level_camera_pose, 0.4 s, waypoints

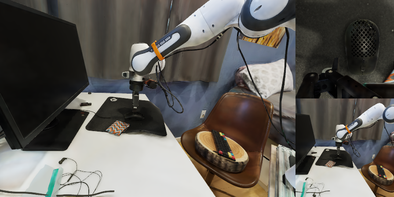R -36 333 679, 1 100 0, 12 0 -99, 88. Camera 398, 4 36 93, 99 -12 0
R491583420501600500512500401088

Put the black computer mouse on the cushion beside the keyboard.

R492597419501600500513500401088
